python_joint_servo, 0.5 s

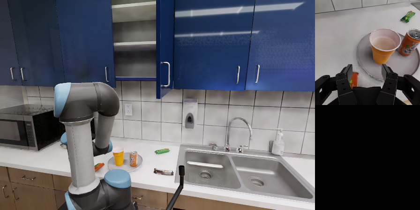R joints -133 -87 144 -175 -132 51, 306 279 149, 73 -20 -65, -26 -97 0, 56. Camera -582 -308 681, 96 20 -20, 21 -98 0
arm.servo_j([-2.325, -1.523, 2.507, -3.057, -2.309, 0.881])
arm.gripper.move(0.056)

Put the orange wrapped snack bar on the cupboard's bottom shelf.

arm.servo_j([-2.217, -1.277, 2.439, -3.065, -2.275, 1.074])
